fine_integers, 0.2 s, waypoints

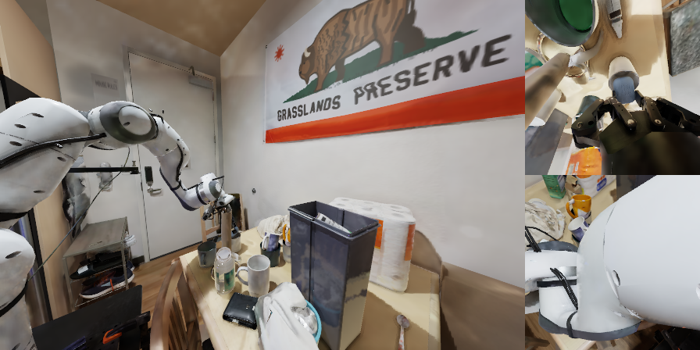R 620 264 119, 35 -20 -91, 50 86 0, 47. Camera 250 -452 530, 62 78 -12, 78 -62 0
61957,26395,11856,7123,26399,-1438,4651

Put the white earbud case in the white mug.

61947,26374,10918,7118,26463,-1488,901
